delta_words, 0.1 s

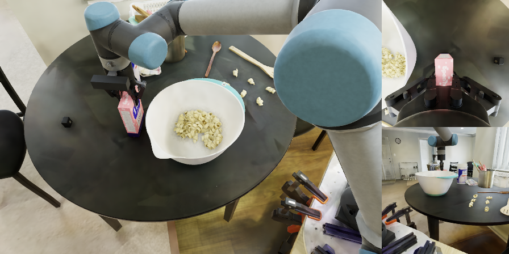R -198 592 522, 1 100 0, -100 1 10, 29. Camera 732, 0 82 58, 100 0 0

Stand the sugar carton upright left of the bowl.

R up 20 tipaway 0 close 29
